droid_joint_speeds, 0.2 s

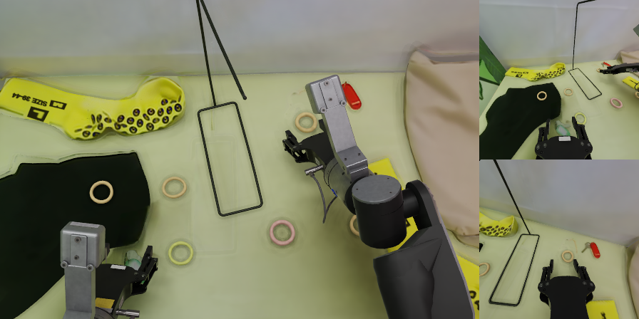R joints 9 10 -16 -93 9 49 4, 546 -104 43, 72 25 -65, 33 -94 0, 52. L joints 37 17 14 -135 -18 42 21, 333 172 73, 76 -7 -64, -10 -100 0, 57. Camera 154 -5 851, 39 2 -92, 1 -100 -1

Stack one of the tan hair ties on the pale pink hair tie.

[0.14, 0.00, 0.00, 0.19, 0.00, -0.06, 0.04, 0.25, 0.00, 0.00, 0.00, 0.00, 0.00, 0.00, 0.00, 0.20]
